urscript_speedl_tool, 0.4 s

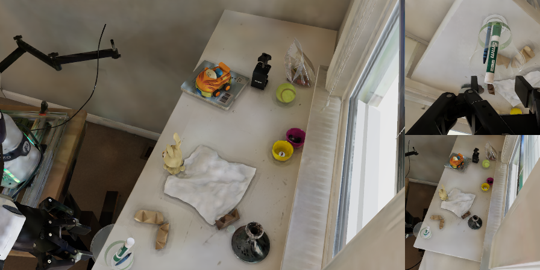R -228 649 223, 56 82 9, -28 9 96, 50. Camera 822, 0 80 60, 100 0 0

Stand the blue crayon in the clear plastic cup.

speedl(in_tool([-0.006, -0.001, -0.018, 0.00, 0.00, 0.01]), a=5)
rq_move(1)
